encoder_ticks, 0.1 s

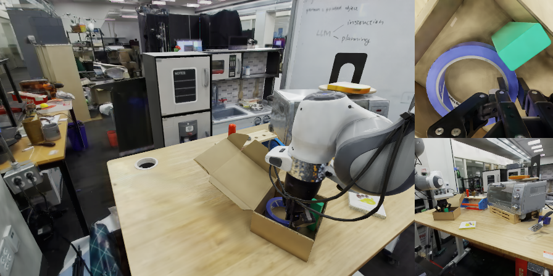R joints 20 20 6 -129 -4 150 -34, 486 239 29, -1 -1 -100, -88 47 0, 15. Camera 266 634 475, 76 -47 -44, -52 -85 0
2275,2280,2117,581,1997,3758,1662,15

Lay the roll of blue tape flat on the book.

2283,2204,2129,574,2014,3691,1668,0
